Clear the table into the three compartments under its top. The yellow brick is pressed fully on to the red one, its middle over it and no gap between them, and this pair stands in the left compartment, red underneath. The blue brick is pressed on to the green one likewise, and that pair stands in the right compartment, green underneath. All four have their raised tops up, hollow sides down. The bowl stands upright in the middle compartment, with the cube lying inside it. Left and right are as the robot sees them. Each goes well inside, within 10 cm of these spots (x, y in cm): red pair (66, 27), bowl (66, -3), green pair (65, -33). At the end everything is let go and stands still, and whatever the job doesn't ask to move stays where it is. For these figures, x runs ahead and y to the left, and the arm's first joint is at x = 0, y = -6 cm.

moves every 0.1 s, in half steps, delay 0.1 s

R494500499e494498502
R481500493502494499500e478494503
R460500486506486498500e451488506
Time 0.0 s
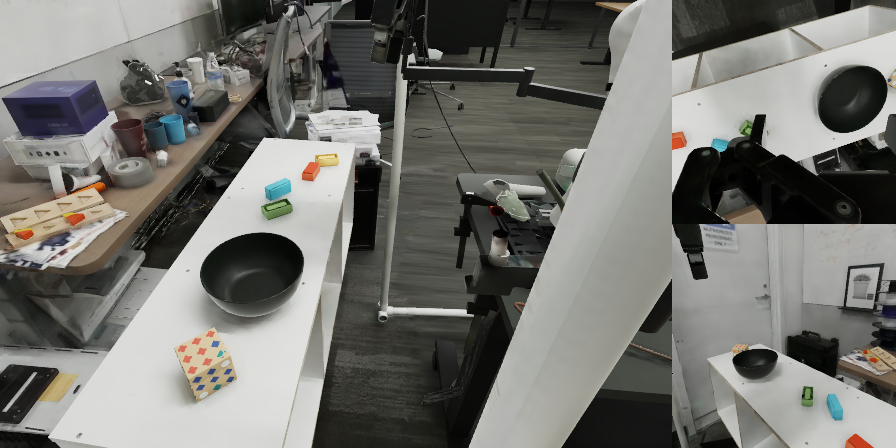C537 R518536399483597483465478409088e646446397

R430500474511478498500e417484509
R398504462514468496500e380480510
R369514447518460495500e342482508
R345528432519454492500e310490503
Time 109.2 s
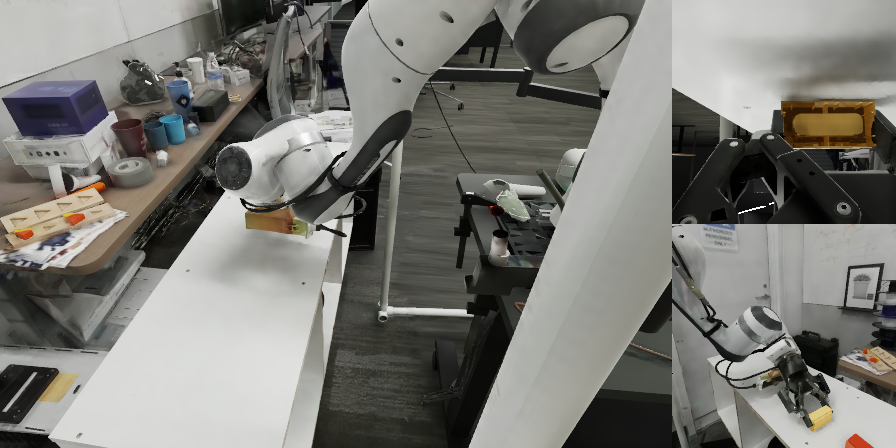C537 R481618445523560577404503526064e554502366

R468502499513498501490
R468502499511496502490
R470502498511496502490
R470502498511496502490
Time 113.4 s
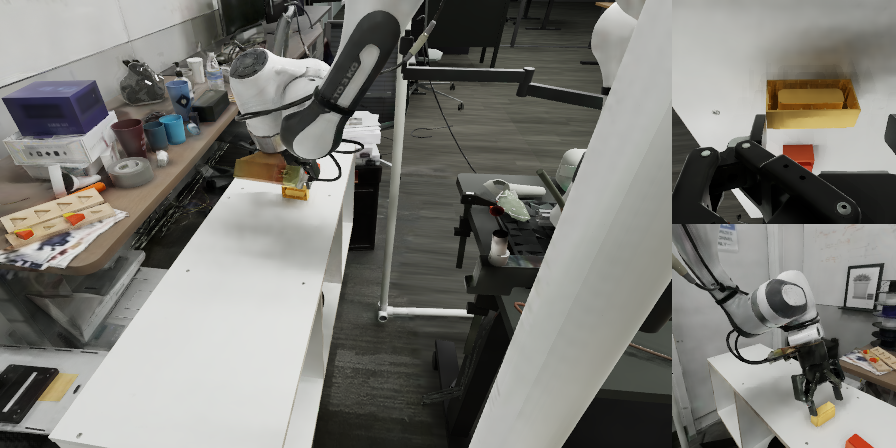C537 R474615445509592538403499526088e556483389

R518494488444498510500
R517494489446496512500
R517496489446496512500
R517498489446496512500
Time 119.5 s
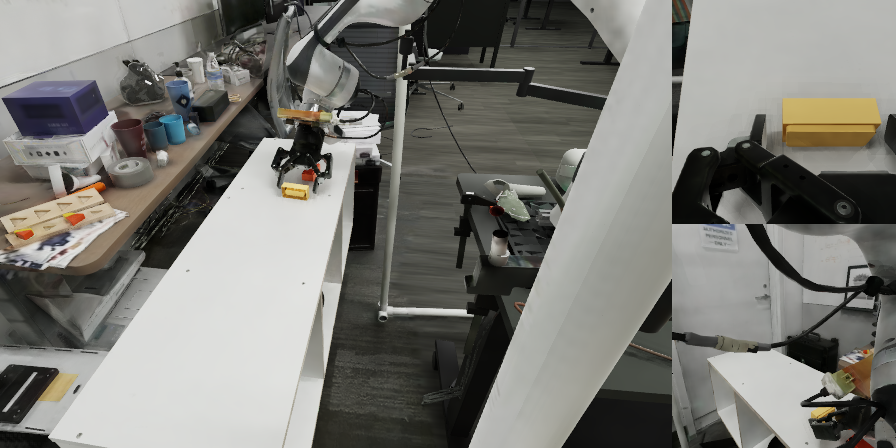C537 R475619441480559421403500525088e567499449

hold
hold
R497500499500500500460
R497500499500500500460
R497500499500500500460
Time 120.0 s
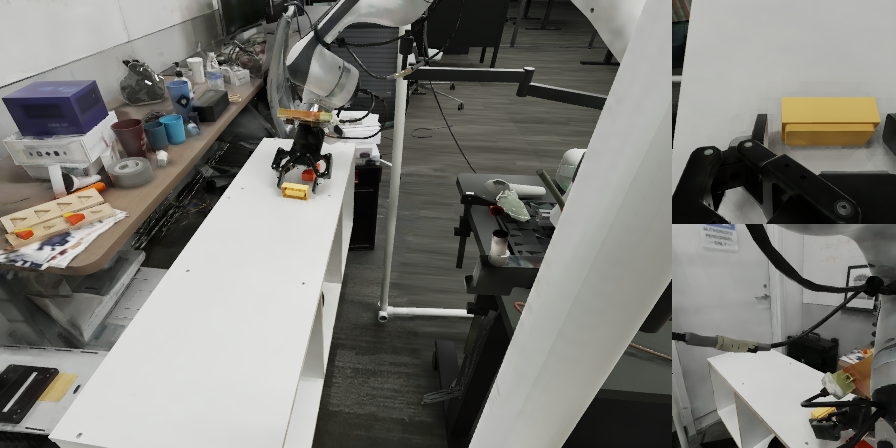C537 R475619441480559422403500525080e567499449

R497500499500500500460
R497500499500500500460
R499500498500500500460
R500484500506492498460
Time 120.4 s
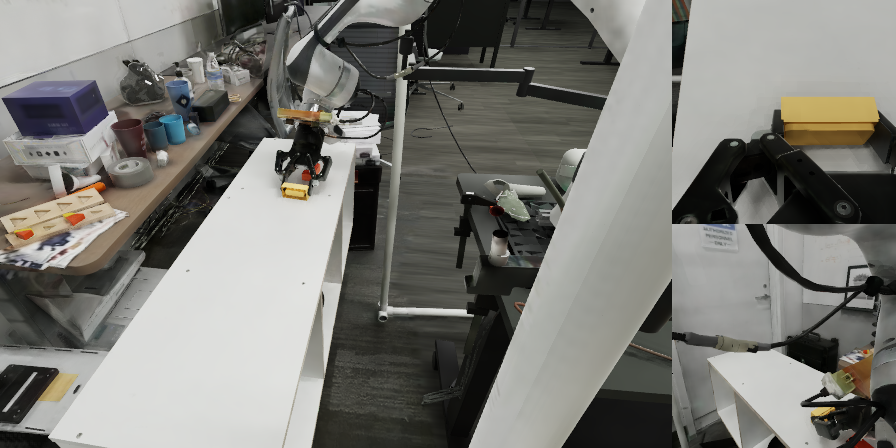C537 R475619441480559422403500525064e567499449

R502468499512486497490
R506456506523474495490
R512452511533464492490
R519460521539460491490
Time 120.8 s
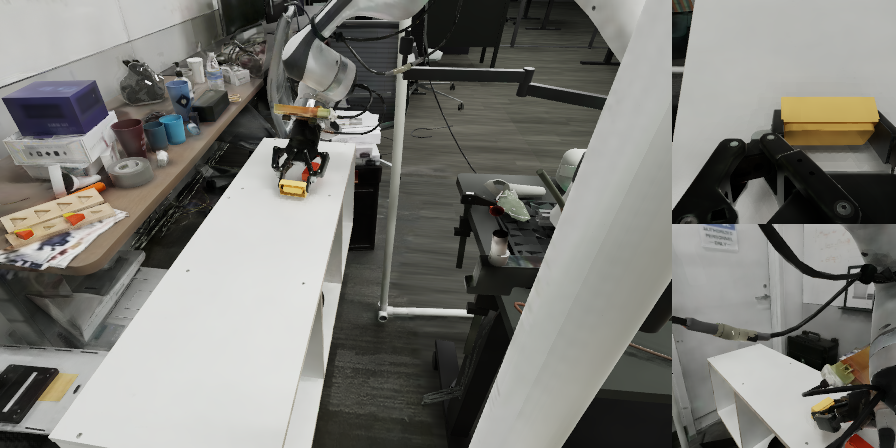C537 R474615440484563424402498519064e566496447

R522470526541458490490
R525482534542458491490
R527490537543458493490
R525494541543458496490
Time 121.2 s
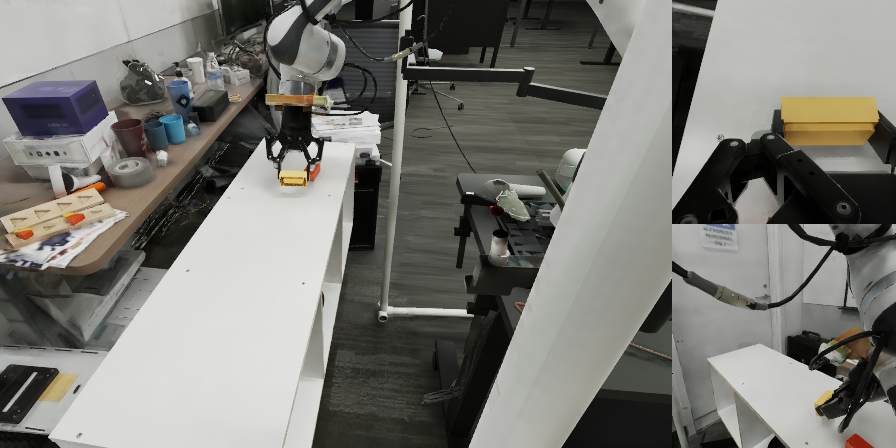C537 R475610443499577437400497499064e564490440

R521494543542458499490
R521494543543458503490
R521494543544456505490
R528494542543456507490
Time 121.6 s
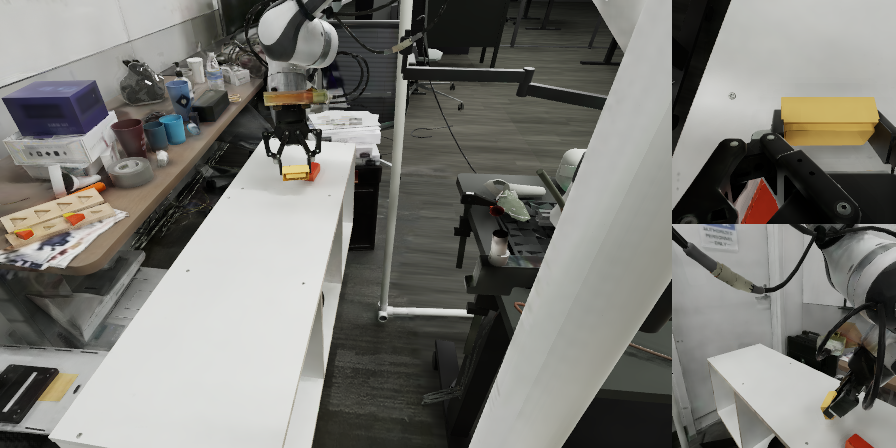C537 R476609447508588454402498480064e563486434

R529492541543456510490
R531490540541456511490
R534488540540456514490
R534488537539454515490
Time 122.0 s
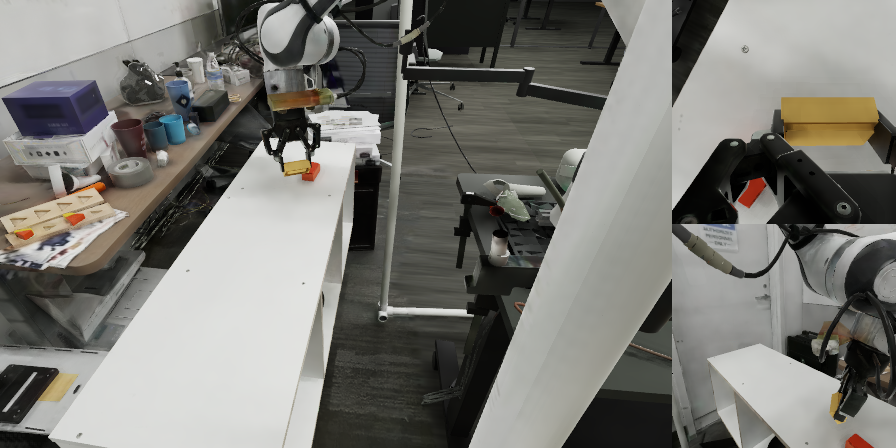C537 R476608452509596475408498461064e564481429

R536486536539454515490
R535486535538454518490
R532484534537454519490
R533484531533454521490
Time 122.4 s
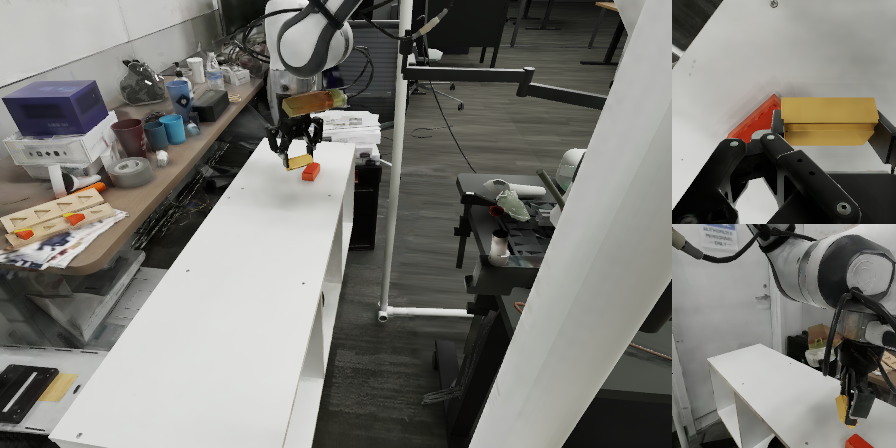C537 R477607457501600494418498443064e567474424

R533484531533454521490
R531484532533454524490
R529482529531454525490
R527482526528454527490
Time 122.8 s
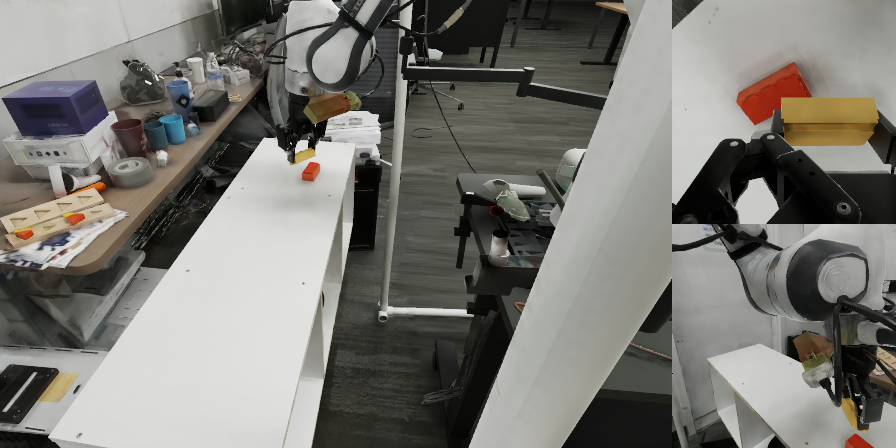C537 R478605462487599509431498428064e571469422

R525484524527454526490
R525484524523454528490
R524484525523454528490
R523494523520456530490
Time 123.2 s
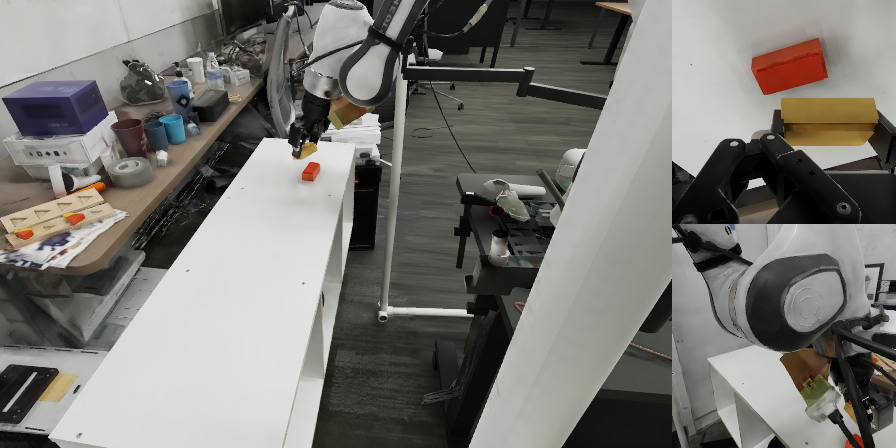C537 R480603466469593517447498415064e574466423

R519502518517458529490
R513518508514462524490
R505532504509468521490
R496540498507474514490
